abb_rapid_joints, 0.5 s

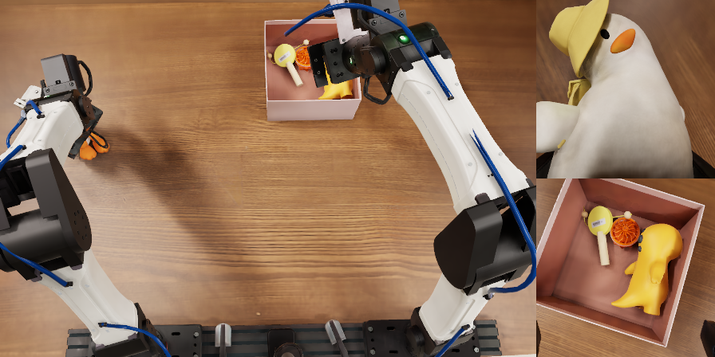R joints 16 110 103 -49 -1 -2, 476 -107 215, 52 17 -84, 31 -95 0, 94. L joints 15 118 77 -27 -22 -45, 421 425 46, 23 44 -87, 89 -45 1, 64. Camera 39 30 893, 30 -1 -95, -3 -100 0
T_ROB_R: MoveAbsJ [16.5,110.0,103.0,-49.1,-0.7,-1.6], vmax, fine, tool0;
T_ROB_R: g_MoveTo 94.4;
T_ROB_L: MoveAbsJ [15.0,117.9,77.0,-27.4,-22.1,-44.5], vmax, fine, tool0;
T_ROB_L: g_MoveTo 64.0;

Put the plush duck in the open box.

T_ROB_R: MoveAbsJ [9.9,110.5,100.3,-49.1,-2.2,-3.8], vmax, fine, tool0;
T_ROB_R: g_MoveTo 95.0;
T_ROB_L: MoveAbsJ [13.3,110.3,79.2,-33.7,-22.2,-44.6], vmax, fine, tool0;
T_ROB_L: g_MoveTo 23.0;
